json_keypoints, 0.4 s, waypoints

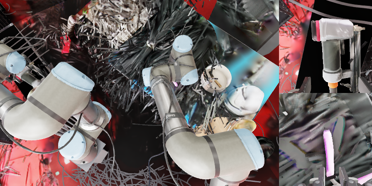R 578 97 574, 0 0 -100, -78 63 0, 26. L 138 711 640, 0 0 -100, 100 -5 0, 75. Camera 78 -17 1697, 26 17 -95, 54 -84 0
{"right": {"points": [578.8, 97.0, 693.7, 596.5, 82.9, 573.6, 560.5, 112.0, 573.8]}, "left": {"points": [138.3, 710.5, 760.1, 185.5, 708.5, 639.9, 90.1, 713.4, 640.4]}}

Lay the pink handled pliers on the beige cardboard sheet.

{"right": {"points": [581.3, 96.6, 652.5, 598.7, 82.1, 532.4, 562.5, 111.5, 532.7]}, "left": {"points": [138.3, 710.5, 760.1, 185.3, 708.5, 639.9, 90.3, 713.3, 640.3]}}
